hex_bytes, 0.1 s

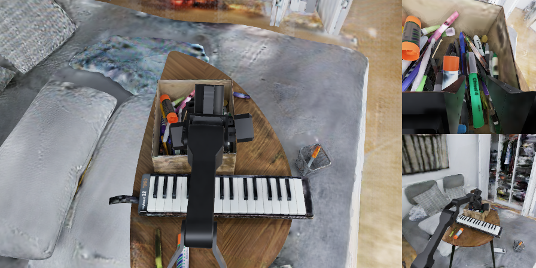R 27 716 491, 11 77 63, 99 -16 3, 31. Camera 802, -1 83 56, 100 1 0

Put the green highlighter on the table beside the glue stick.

80F7F07FF7F580A7F8A4D
